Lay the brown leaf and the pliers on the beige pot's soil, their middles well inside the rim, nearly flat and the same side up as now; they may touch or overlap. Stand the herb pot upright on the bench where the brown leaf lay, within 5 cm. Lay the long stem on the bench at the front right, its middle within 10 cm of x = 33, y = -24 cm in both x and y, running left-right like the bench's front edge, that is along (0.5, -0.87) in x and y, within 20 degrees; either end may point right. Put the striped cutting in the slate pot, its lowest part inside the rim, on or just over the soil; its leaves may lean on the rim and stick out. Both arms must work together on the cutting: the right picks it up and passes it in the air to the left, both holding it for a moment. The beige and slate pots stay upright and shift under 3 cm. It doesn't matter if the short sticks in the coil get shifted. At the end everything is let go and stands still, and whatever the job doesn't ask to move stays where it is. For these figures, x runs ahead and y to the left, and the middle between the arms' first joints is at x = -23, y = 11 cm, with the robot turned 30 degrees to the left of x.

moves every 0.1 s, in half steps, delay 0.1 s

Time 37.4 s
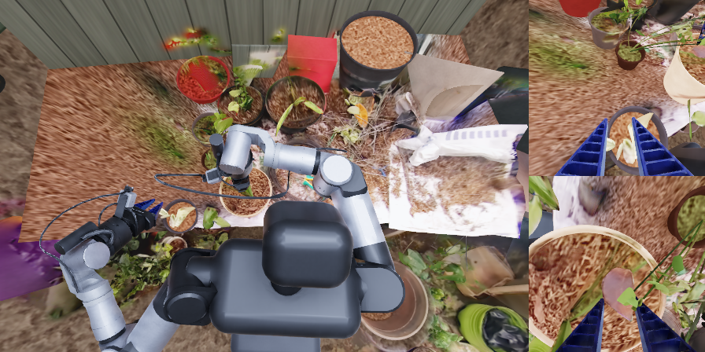C571 R477751330489599497475501597036e543678311 L411737310536561570592488463031e412712206

hold
hold
R498500500500500500512
R500500500500500500512
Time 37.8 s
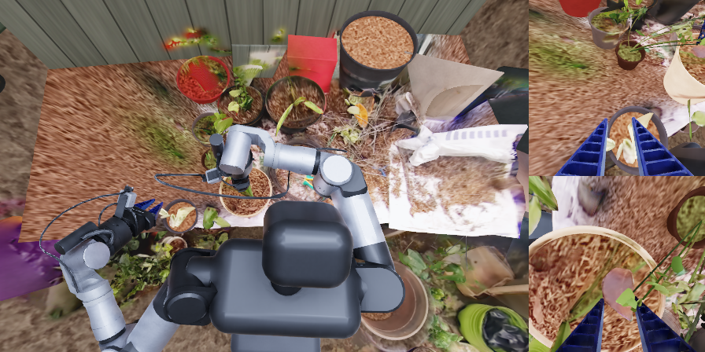C571 R477751331489599497476500597041e543678311 L411737310536561570592488463031e412712206

R500500500500498500507
hold
hold
hold
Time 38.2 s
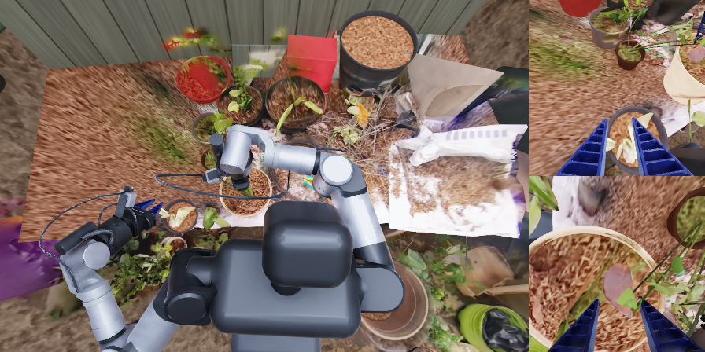C571 R477751331489599497475500597048e545677312 L411737310536561570592488463031e412712206

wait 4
R512480501500502502500
R524460502
R561468506501510508500
R593484507501520514500
R611500510500524518513
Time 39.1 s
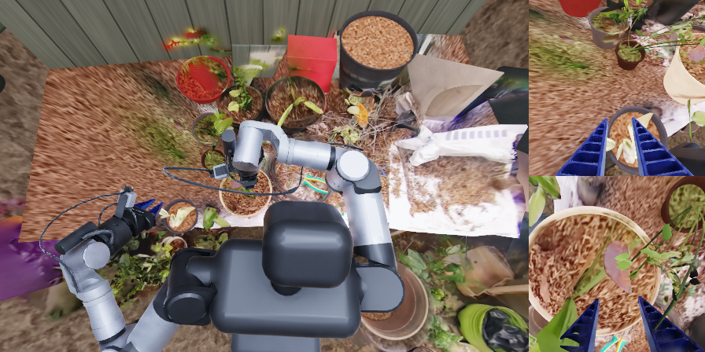C571 R490745333482598499484498599048e560676313 L411737310536561570592488463031e412712206

R611504506500524522514
R615506507500524522518
R615506507500524522512
R613516507502528522506
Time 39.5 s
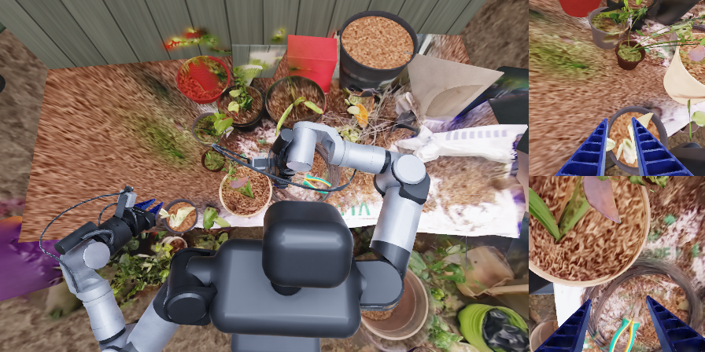C571 R514746335467594504503497600071e593680308 L411737310536561570592488463031e412712206

R613526507502530522500
R605548506500528522500
R597564507500528522500e593538403
R581584502498530522500e570544411
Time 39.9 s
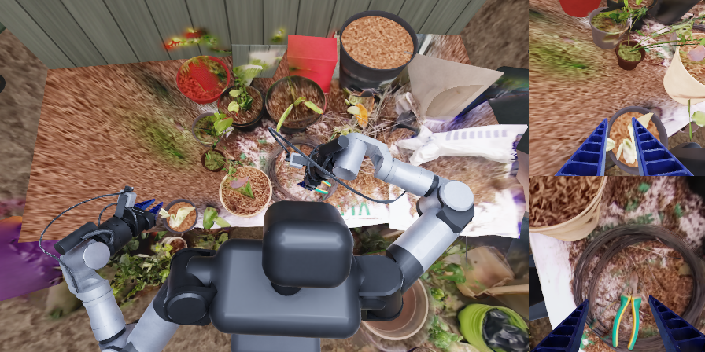C571 R536755338453587514525498597072e617684292 L411737310536561570592488463030e412712206

R571594503498530522500
R557586503500524518500
R551576503499520512500
R532552501499514508500
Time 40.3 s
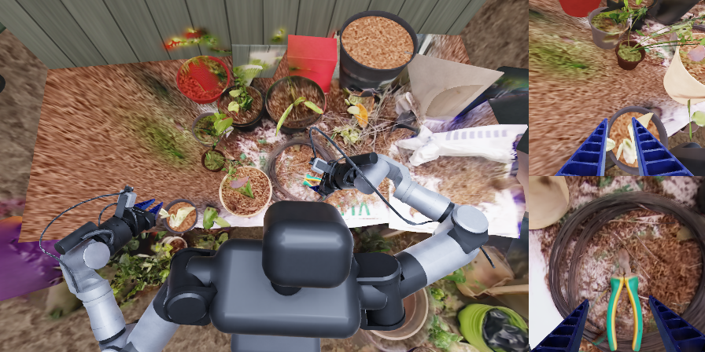C571 R548772339445580523541502591072e626691278 L411737310536561570592488463030e412712206

R526534500499510506500
R510514501
R506506499
hold
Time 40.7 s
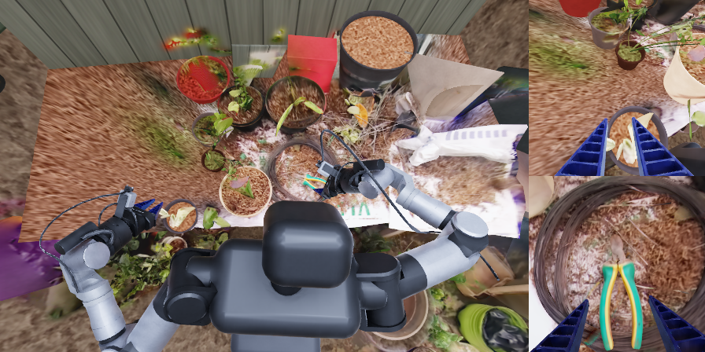C571 R551777339444579525545504589072e627694276 L411737310536561570592488463030e412712206

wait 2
R494514505
R489530507498500500500
R488536503
R492532503
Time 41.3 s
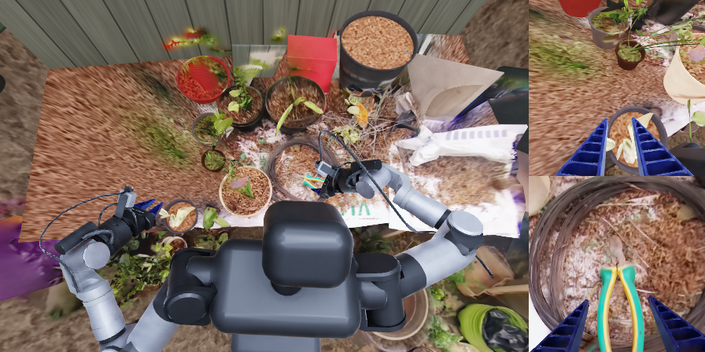C571 R549781340444579525545504589072e625697277 L411737310536561570592488463030e412712206

R494526503
R494526501
R496516500500500500460
R498506498500500500460
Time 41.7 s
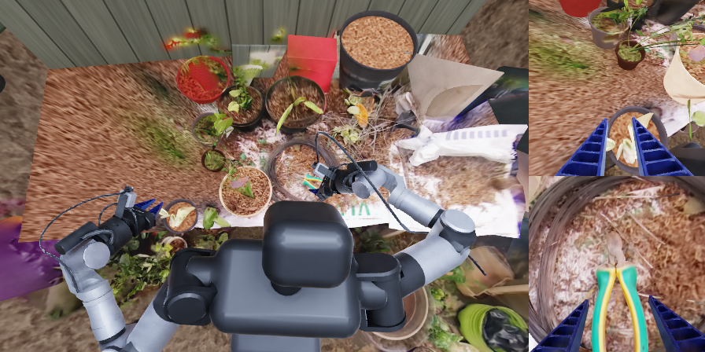C571 R548786341444579525545504589058e624700278 L411737310536561570592488463030e412712206

R500500500500500500460
R500502500500500500460
R500502500500500500460
R500500500498500500460
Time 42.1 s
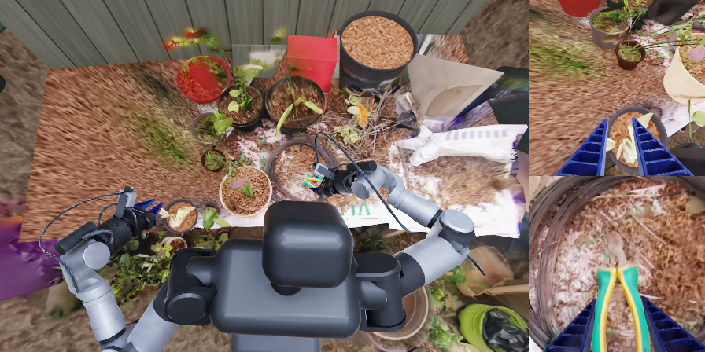C571 R548786341444579525545504589054e624700278 L411737310536561570592488463030e412712206

hold
hold
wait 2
R498478498
R498456498
